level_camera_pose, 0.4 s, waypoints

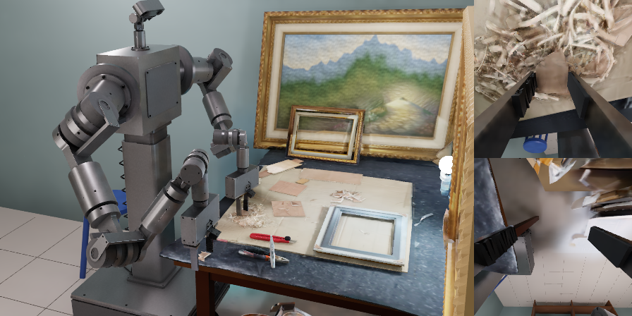R -99 759 1252, 1 100 0, -35 0 -94, 96. L 21 866 1774, 0 100 0, -58 0 -81, 39. Camera 884, 0 34 94, 100 0 0
R475690563501600500465500406096 L505717694500600500442500419039

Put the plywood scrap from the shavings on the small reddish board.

L505714694500600500442500419034
